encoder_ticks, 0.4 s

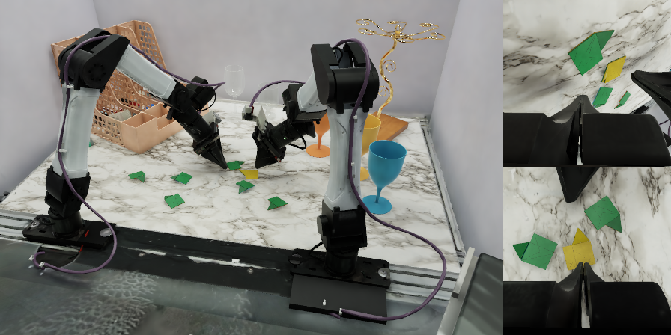R joints 21 104 56 -14 -44 -58, 321 -75 43, 6 78 -63, 100 -3 7, 0. L joints -30 113 68 -18 25 -50, 314 21 33, 14 -56 -82, 20 -79 58, 0. Camera -641 -243 687, 81 16 -56, 19 -98 0
2293,3231,2689,1894,1552,1392,0,1712,3332,2816,1844,2332,1480,0

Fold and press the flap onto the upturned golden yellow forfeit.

2297,3233,2683,1899,1521,1388,0,1719,3350,2827,1873,2361,1481,0
